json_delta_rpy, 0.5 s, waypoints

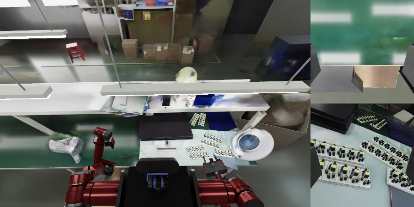R 289 -430 146, 92 0 -38, 13 -95 30, 78. L 382 440 167, 1 2 -100, 0 -100 -2, 78. Camera -117 -2 1258, 68 1 -73, 0 -100 -2

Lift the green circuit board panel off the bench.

{"right": {"position": {"x": -3.5, "y": -18.8, "z": 26.8}, "rotation": {"roll": -0.5, "pitch": 7.6, "yaw": 22.5}}, "left": {"position": {"x": 45.5, "y": 2.2, "z": -15.8}, "rotation": {"roll": 6.3, "pitch": -9.5, "yaw": -21.3}}}
